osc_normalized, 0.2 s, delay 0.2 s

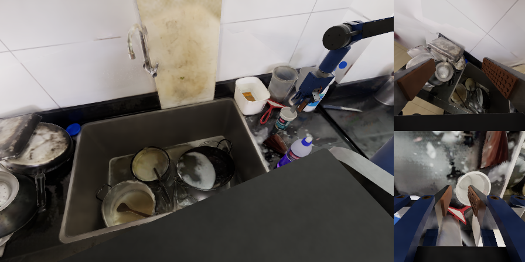R 366 -631 118, 1 9 -100, 15 98 9, 29. L 328 520 484, 80 -2 -60, 28 -88 40, 75. Base. Head -21 55. Camera 17 -23 730, 54 -21 -81, -38 -93 -1

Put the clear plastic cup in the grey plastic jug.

[0.002, 0.001, -0.020, 0.000, 0.000, 0.000, 0.21, 0.000, 0.000, 0.000, 0.000, 0.000, 0.000, -1.00, 0.000, 0.000, 0.000, 0.000, 0.000]
